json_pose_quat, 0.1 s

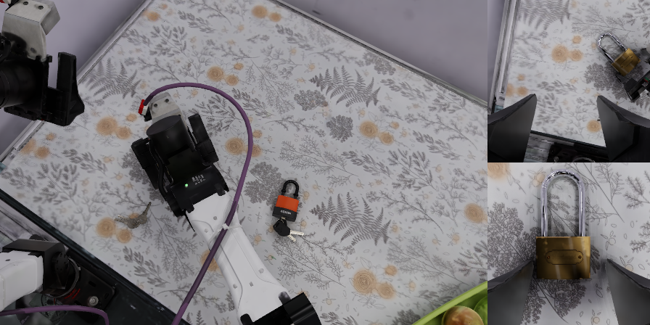R 308 263 19, 35 62 -70, 87 -49 0, 80. L 241 408 218, 61 16 -77, 25 -97 0, 69. Camera 139 -6 762, 29 19 -94, 54 -84 0
{"right": {"position": [0.308, 0.263, 0.019], "rotation": [0.196, -0.796, -0.463, -0.336], "gripper": 0.080}, "left": {"position": [0.241, 0.408, 0.218], "rotation": [0.044, -0.934, -0.120, -0.334], "gripper": 0.069}}

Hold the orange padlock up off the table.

{"right": {"position": [0.308, 0.264, 0.049], "rotation": [0.199, -0.796, -0.464, -0.333]}, "left": {"gripper": 0.070}}
